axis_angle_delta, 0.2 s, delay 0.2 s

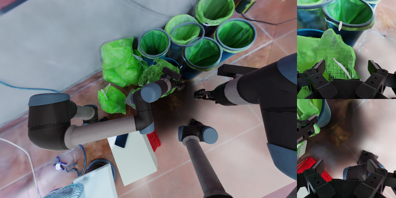R 221 -332 488, 0 0 -100, -20 -98 0, 85. L 370 -226 363, 47 -53 -71, -61 -78 18, 85. Camera 164 -107 895, 14 11 -98, 1 -99 -11

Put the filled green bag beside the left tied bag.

right position: 0.0 0.0 0.0; rotation: -0.49 -0.71 -0.51 0.1
left position: 0.1 0.1 -0.2; rotation: 0.84 0.44 -0.31 0.2; gripper: 8.1
